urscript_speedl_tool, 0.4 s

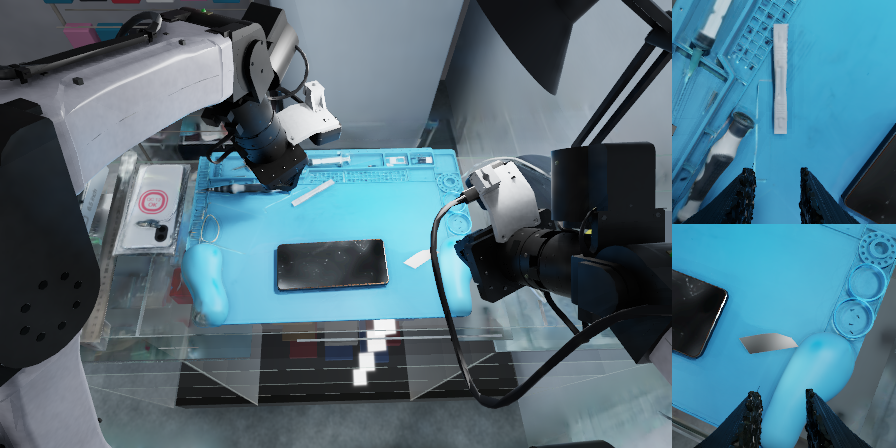R 173 446 216, -25 82 51, 89 0 45, 24. L -66 483 342, 19 98 11, 57 -2 -82, 25. Camera 561, 1 87 48, 100 -2 0

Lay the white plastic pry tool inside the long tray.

speedl(in_tool([0.000, 0.000, 0.001, 0.00, 0.00, 0.00]), a=5) # right
rq_move(194) # right
speedl(in_tool([0.027, 0.012, 0.048, -0.04, -0.04, 0.00]), a=5) # left
rq_move(190) # left
